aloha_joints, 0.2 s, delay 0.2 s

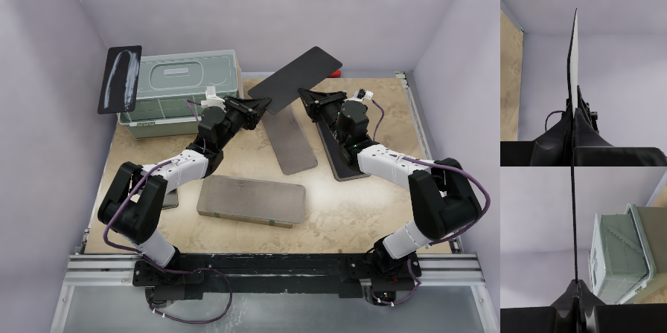R joints 22 89 47 42 3 90, 435 -99 272, 94 33 -3, -3 0 -100, 2. L joints -29 92 50 43 6 -90, 402 13 273, 81 -59 -2, 2 0 100, 2. Camera -177 51 966, 48 1 -88, -3 -100 -3
[-0.512, 1.613, 0.879, 0.742, 0.107, -1.567, 0.02, 0.391, 1.548, 0.814, 0.726, 0.051, 1.565, 0.02]

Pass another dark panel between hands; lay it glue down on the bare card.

[-0.512, 1.614, 0.878, 0.745, 0.123, -1.562, 0.52, 0.393, 1.547, 0.812, 0.730, 0.070, 1.559, 0.00]
